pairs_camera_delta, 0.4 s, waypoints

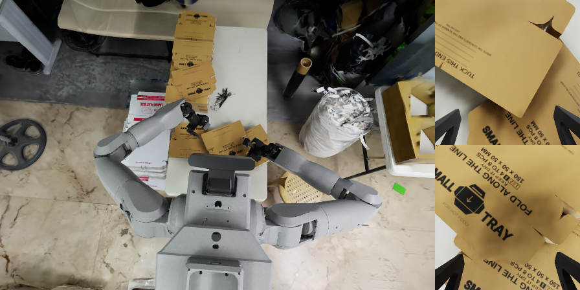R 173 33 1405, -50 0 86, 45 -85 26, 89. L -86 -81 1442, 42 56 71, -59 76 -25, 89. Camera 1470, 1 -30 -95

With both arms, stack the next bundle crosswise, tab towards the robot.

R: position x=+9 y=+2 z=-1 rotation rx=-0.5 ry=-0.3 rz=-1.0 grip=+1 | L: position x=+7 y=+2 z=-3 rotation rx=+0.1 ry=+0.4 rz=-0.5 grip=+1
